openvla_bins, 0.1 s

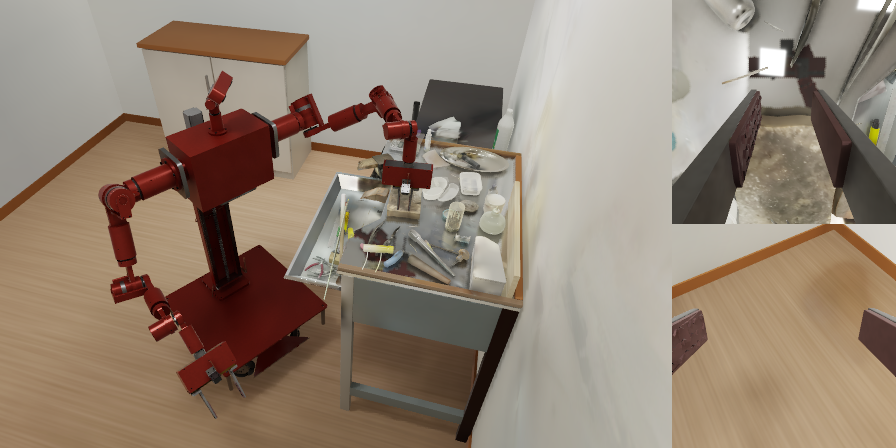R -329 550 1461, 50 87 1, -74 43 -51, 94. L 239 -64 1683, 0 78 62, -98 -12 15, 31. Base. Head 47 37. Camera 1142, 0 -75 -66

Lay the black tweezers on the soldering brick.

128 128 128 128 128 128 255 117 146 117 128 137 136 87 128 128 128 128 128
